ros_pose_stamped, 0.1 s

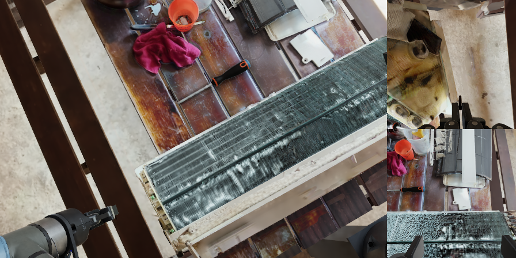R 374 -373 412, 46 -1 -89, -1 -100 1, 88. L 405 234 121, 2 -53 -85, 19 84 -52, 6. Camera 293 88 1109, 18 -10 -98, -49 -87 0
right_pose: {position: {x: 0.3739, y: -0.3732, z: 0.4122}, orientation: {x: 0.972, y: -0.004, z: 0.237, w: 0.006}}
right_gripper: {position: 0.0876}
left_pose: {position: {x: 0.4047, y: 0.2343, z: 0.1214}, orientation: {x: 0.088, y: 0.957, z: -0.273, w: 0.036}}
left_gripper: {position: 0.0065}

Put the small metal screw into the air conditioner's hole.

left_pose: {position: {x: 0.3754, y: 0.2375, z: 0.1235}, orientation: {x: 0.140, y: 0.904, z: -0.395, w: 0.081}}
left_gripper: {position: 0.0000}
